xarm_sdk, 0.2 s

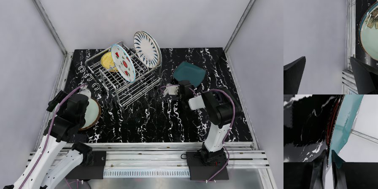R 421 -270 49, 83 -13 -54, 54 -6 84, 6. L 184 385 256, 72 56 -40, 0 -58 -81, 86. Camera -169 11 963, 50 1 -86, 0 -100 -1
right.set_servo_cartesian([420.5, -270.0, 48.8, 122.8, 1.3, 82.1])
right.set_gripper_position(56)
left.set_servo_cartesian([183.7, 385.4, 256.1, -116.3, -24.7, -40.5])
left.set_gripper_position(845)

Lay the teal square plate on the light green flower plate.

right.set_servo_cartesian([424.6, -270.1, 79.4, 115.8, 1.0, 82.9])
right.set_gripper_position(0)
left.set_servo_cartesian([198.8, 394.9, 296.9, -114.1, -29.8, -45.6])
left.set_gripper_position(848)
